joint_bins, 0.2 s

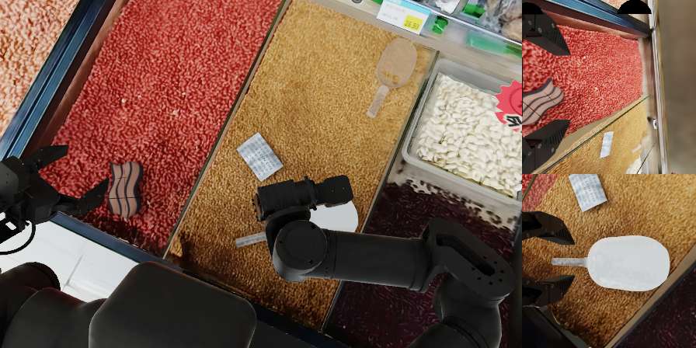R joints -73 -35 96 -137 -162 -69 -82, 287 -50 78, -4 7 -100, -81 -58 -1, 57. L joints 60 10 49 -154 29 37 -33, 272 345 130, 79 -22 -57, -28 -96 -2, 108. Camera 134 -78 1083, 24 9 -97, 36 -93 0

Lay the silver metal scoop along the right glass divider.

132 129 127 128 128 125 130 136 128 128 128 128 128 128 128 255
